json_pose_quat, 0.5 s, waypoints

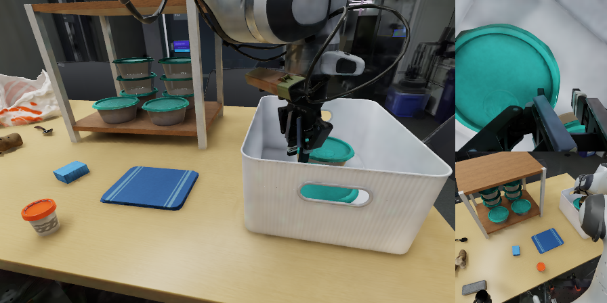R 632 -159 92, 0 0 -100, 50 87 0, 34. Camera 174 -316 338, 71 54 -46, 59 -80 -2
{"arm": {"position": [0.632, -0.159, 0.092], "rotation": [0.001, -0.258, -0.966, -0.001], "gripper": 0.034}}

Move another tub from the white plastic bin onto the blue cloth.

{"arm": {"position": [0.630, -0.157, 0.071], "rotation": [0.002, -0.259, -0.966, 0.000]}}
